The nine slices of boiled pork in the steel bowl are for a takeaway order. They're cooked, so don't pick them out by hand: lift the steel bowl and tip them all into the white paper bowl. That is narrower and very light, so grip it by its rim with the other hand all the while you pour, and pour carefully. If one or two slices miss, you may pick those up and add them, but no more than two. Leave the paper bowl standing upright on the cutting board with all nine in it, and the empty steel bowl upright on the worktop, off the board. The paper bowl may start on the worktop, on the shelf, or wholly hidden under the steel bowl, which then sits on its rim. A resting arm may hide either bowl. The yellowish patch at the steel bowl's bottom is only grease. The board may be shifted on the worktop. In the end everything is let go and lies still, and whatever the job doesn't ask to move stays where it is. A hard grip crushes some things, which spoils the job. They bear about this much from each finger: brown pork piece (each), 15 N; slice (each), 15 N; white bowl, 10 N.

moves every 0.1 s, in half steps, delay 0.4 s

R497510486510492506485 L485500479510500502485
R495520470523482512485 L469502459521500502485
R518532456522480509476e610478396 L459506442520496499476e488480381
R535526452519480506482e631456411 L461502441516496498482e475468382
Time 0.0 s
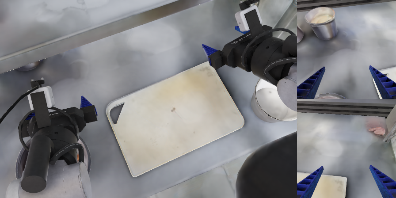C570 R548659352457555572586500551104e598659258 L448666310481559579597500523104e477660206

R550520451516480498474 L469502444512498496474
R558516453512482496482 L473500450509498493482
R548510468508490497491 L480500464507498494491
R549512466503492493482 L481500468502498494482e480472453
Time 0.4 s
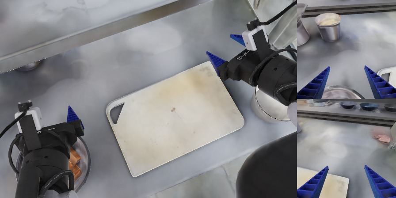C570 R549662346444539573578497562077e612656241 L443665302481547586597497523077e477658189

R552504458504486491482 L479500466502498490483e474468453
R556506458503486488491 L478500463502498490491
R553506455501488487491 L477502462498496488491
R553508450499488487491 L474502463496496488492
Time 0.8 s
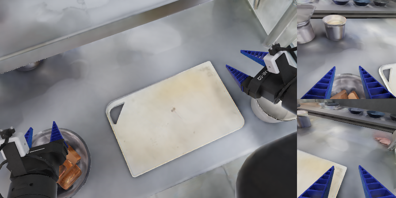C570 R558664337436534569570491570052e632644230 L438664294483542589597491523051e476653174

R552506448497486486495 L474504463496498488500
R547508444494486483500 L470508462495496485500
R539512442492488482500 L468508463493496484500
R530510447492488484500 L472508469493496486500
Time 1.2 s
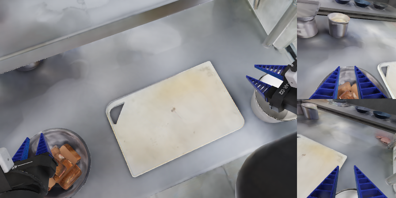C570 R567664329432537563563485576035e646628226 L435664288485542590596483524035e472647167

R521504465496492490500 L479506478495496491500
R514504471495494491500 L483506482495498491500
R510506470493494491500 L482508480493498491500
R507506473495494491500 L482508482494498493500
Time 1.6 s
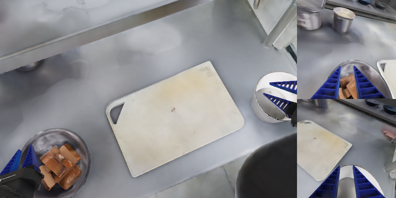C570 R576666317431547555553481583030e653609222 L430664280489546588593473526031e467642162

R505506478496496494500e493500484 L486508486496498494500
R503504482498496495500e492506484 L487506488498498495500
R503500488499496497500 L491504490497498497500
R503502488497496497500 L491504490497498497500
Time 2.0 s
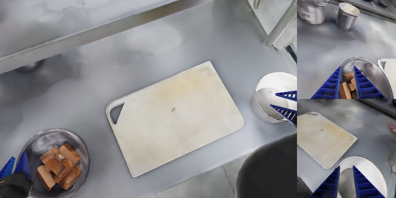C570 R580667310432554549546481587030e654603219 L427665277491550586590467529031e464639161

R505504489 L492504493
R503502486498498495500 L490506492497500497500
R503502486498498495500 L493504491495500496500
R501502492e495508491 L494502493
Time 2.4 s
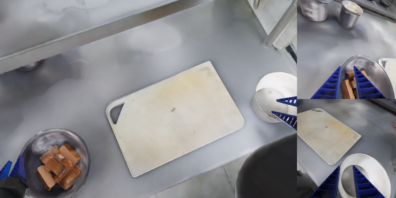C570 R581668306432558545543482589030e653603216 L424666274492552585588464530031e463638160

Re494512493
R498498504
hold
hold
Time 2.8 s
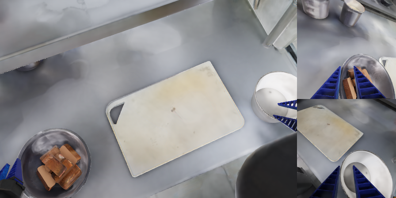C570 R581668303433561543541482589030e653601216 L423667273493554584588463531031e461637160

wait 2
R496510498 L501518498
R495522496 L503534497503498499500
R497516497 L503526497
R499516497 L501524498
R498522499 L500526500
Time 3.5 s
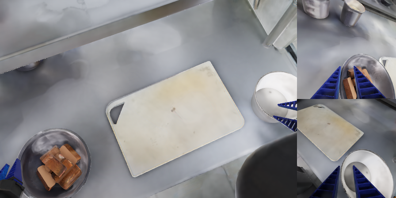C570 R581669303433561543541482589030e652602215 L423667273493554584588463531031e462637160

R498522499 L502526501
R500512500 L501514503
R501510498500498500492 L501510503500500500491
R501512498500498500492 L501512503500500500491
